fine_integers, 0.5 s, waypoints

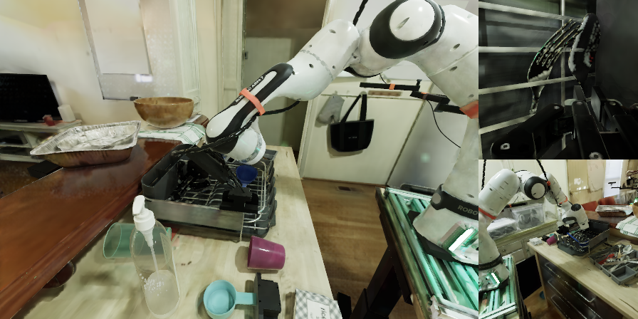R 779 191 78, 54 36 -76, 74 21 63, 12. Camera 385 610 458, 36 -82 -44, -91 -41 3
77911,19070,7760,15646,22362,9372,1151

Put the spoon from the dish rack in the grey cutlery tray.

78267,19352,6765,15622,22394,9331,1198
